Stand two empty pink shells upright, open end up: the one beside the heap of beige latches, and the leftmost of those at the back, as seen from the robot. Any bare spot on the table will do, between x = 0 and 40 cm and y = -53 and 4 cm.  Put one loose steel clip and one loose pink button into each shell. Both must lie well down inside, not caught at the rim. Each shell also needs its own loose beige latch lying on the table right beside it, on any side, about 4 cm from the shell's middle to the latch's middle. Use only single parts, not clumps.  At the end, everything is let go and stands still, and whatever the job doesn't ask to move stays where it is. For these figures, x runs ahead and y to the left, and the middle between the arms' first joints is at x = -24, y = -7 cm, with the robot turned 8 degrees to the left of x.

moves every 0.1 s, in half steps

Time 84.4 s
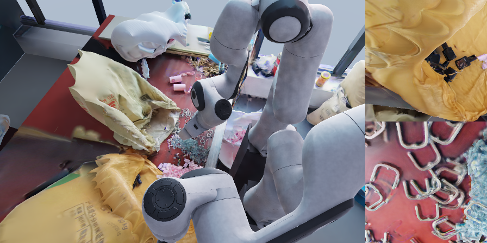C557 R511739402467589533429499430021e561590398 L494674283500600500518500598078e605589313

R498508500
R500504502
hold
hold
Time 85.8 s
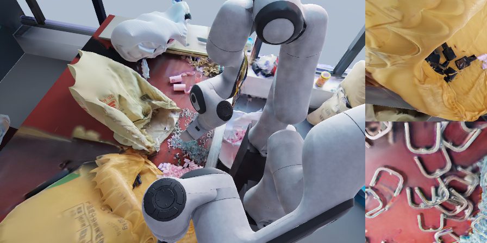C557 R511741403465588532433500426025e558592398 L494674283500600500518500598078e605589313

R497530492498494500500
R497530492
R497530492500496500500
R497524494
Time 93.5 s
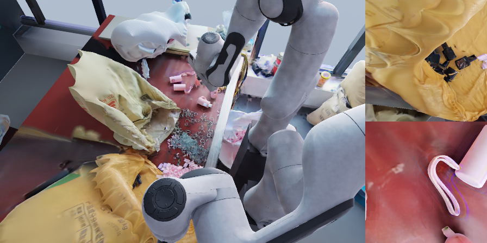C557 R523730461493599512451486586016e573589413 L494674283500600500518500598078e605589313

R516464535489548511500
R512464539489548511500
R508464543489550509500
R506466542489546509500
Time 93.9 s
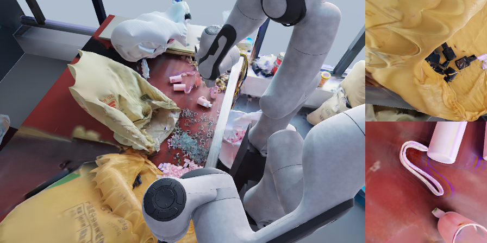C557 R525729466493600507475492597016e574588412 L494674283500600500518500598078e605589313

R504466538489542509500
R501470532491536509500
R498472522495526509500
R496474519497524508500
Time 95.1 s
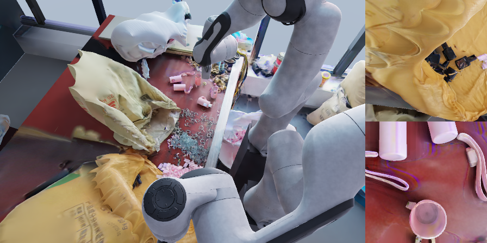C557 R526726472490599500507500600016e575588413 L494674283500600500518500598078e605589313

R497482506500504504500
R496482504
R498484502
R500488500
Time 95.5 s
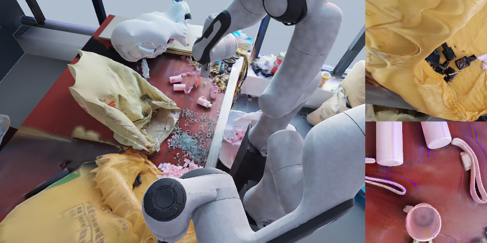C557 R525724473488599501509500600016e576588412 L494674283500600500518500598078e605589313

R502494500
R504500498
R504502498
R504504496
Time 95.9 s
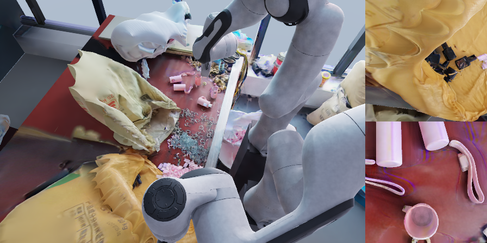C557 R525723474488599501509500600016e576588412 L494674283500600500518500598078e605589313

R502504496
R502504496
R500504496
R500502498
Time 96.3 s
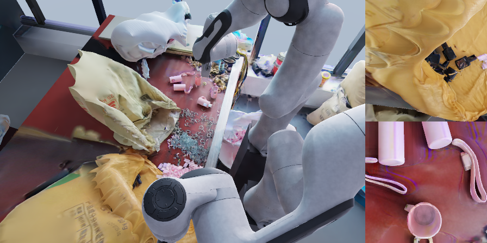C557 R526724473488599500508501600016e576588412 L494674283500600500518500598078e605589313

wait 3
R490514503
R482526504
R476536504
R475540507
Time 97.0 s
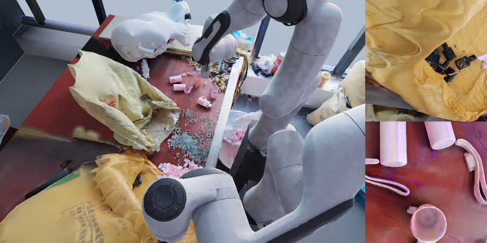C557 R525725472488599500508501600016e575588413 L494674283500600500518500598078e605589313

R475540511
R477538512
R479534514
R481532512
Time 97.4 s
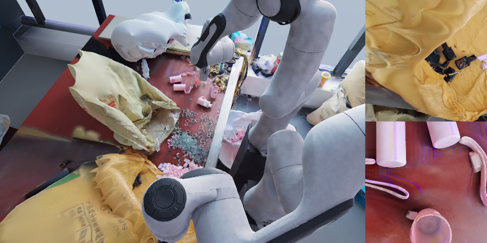C557 R524729472489599500508501600016e572590416 L494674283500600500518500598078e605589313

R483530512
R485530512
R485528512
R485522512
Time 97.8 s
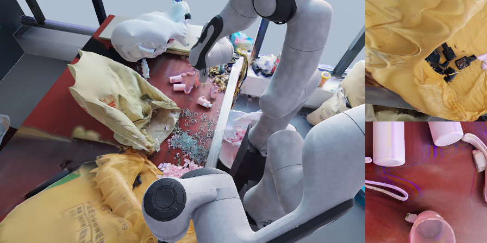C557 R523732472489599500508501600016e570591418 L494674283500600500518500598078e605589313

R487516511
R487512513
R487510513
R487510511
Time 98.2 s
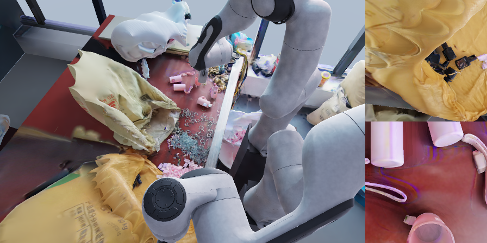C557 R523732472489599500508501600016e569592418 L494674283500600500518500598078e605589313

R489510511
R495510509
R499506506
R502502504
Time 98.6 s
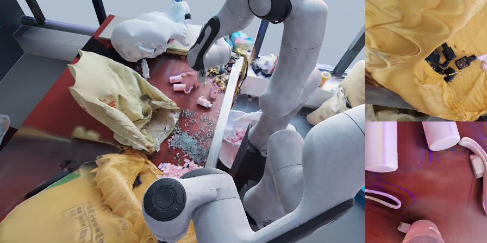C557 R522734473488599501508500600016e568593420 L494674283500600500518500598078e605589313

hold
R502496498
R500496498
R500496496
R500496498
R502496498
R502496498
R502496498
R502496498
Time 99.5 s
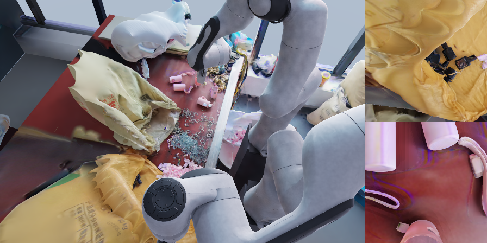C557 R522734474488599501508500600016e568593421 L494674283500600500518500598078e605589313

R502496498500500502514
R502496498500500502507
R502496498
R504498498500500500495
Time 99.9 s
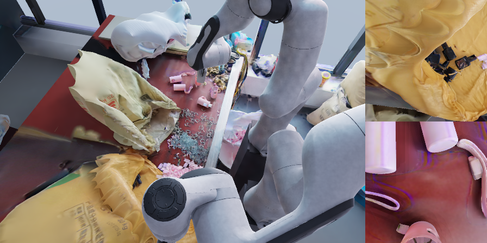C557 R521734474488599501508500600019e568593420 L494674283500600500518500598078e605589313

R504500498500500500507
R504500498
R504500498
hold
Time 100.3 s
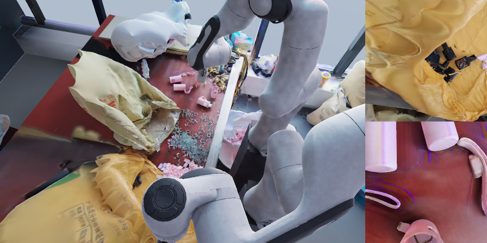C557 R522734474488599501508500600022e568593420 L494674283500600500518500598078e605589313

R499484494502496500500
R497466492504492500500
R494466479508478497500
R492470463512464497500
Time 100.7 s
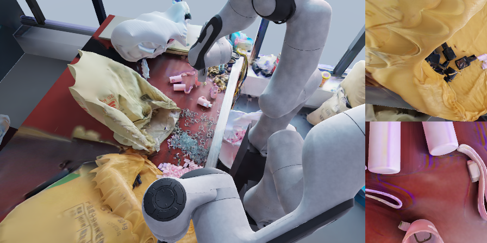C557 R521730473487599503503498600022e570591418 L494674283500600500518500598078e605589313

R491482449514454495500
R492490444516448494500
R490494443518446494500
R490496445520446494500
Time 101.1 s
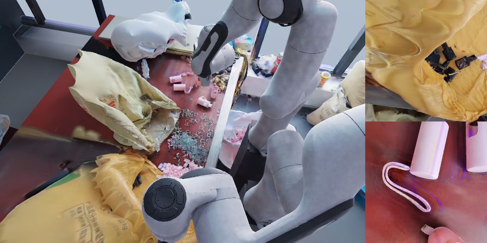C557 R520729465488599507478491597022e572589413 L494674283500600500518500598078e605589313

R490496445520446496500
R491494447520446496500
R491494447518448496500
R489494447518450496500
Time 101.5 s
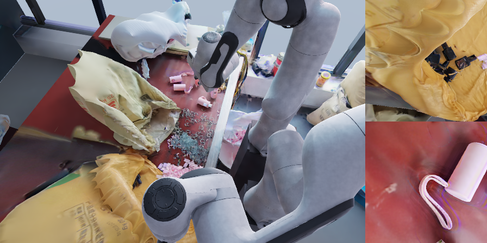C557 R519728458487598513450482585022e572588411 L494674283500600500518500598078e605589313

R489494447518450496500
R489494447518452496500
R487494447516452498500
R487496449518452498500
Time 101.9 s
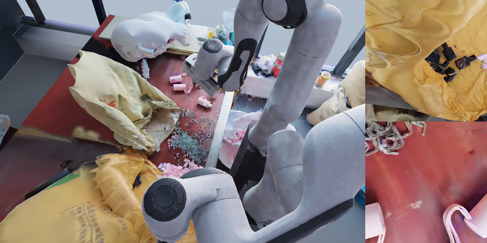C557 R517728449484597517429477567022e574588409 L494674283500600500518500598078e605589313

R483496449518452496500
R479498454520452496500
R473498452522450496500
R469500453524452496500
